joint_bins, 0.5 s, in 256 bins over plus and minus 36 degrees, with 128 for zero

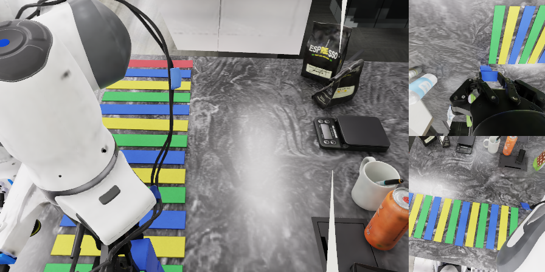R joints -51 14 -4 -82 8 101 -49, 407 -515 238, 15 1 -99, 13 99 3, 49. Camera 472 -766 711, 11 71 -70, 99 -14 1

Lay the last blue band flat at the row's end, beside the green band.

126 119 124 95 115 139 125 27
